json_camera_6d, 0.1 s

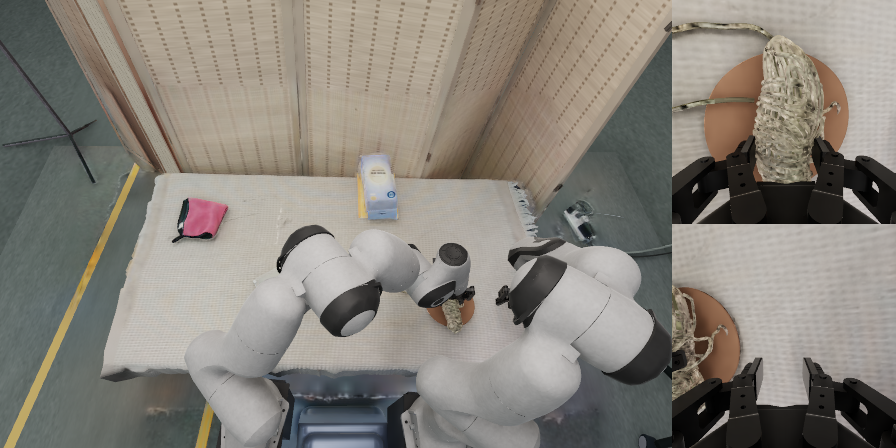R 528 243 1194, -29 47 84, 95 26 18, 37. L 360 243 1215, 22 52 83, 97 -9 -21, 48. Camera 1203, 3 -52 -86
{"right": {"position": [0.528, 0.243, 1.194], "rotation": [0.137, -0.845, 0.518, 0.948, 0.264, 0.178], "gripper": 0.037}, "left": {"position": [0.360, 0.243, 1.215], "rotation": [0.033, -0.852, 0.523, 0.974, -0.090, -0.208], "gripper": 0.048}}

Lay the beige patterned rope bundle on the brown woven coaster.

{"right": {"position": [0.528, 0.243, 1.194], "rotation": [0.137, -0.844, 0.518, 0.948, 0.264, 0.179], "gripper": 0.037}, "left": {"position": [0.367, 0.247, 1.223], "rotation": [0.034, -0.852, 0.523, 0.972, -0.093, -0.215], "gripper": 0.085}}
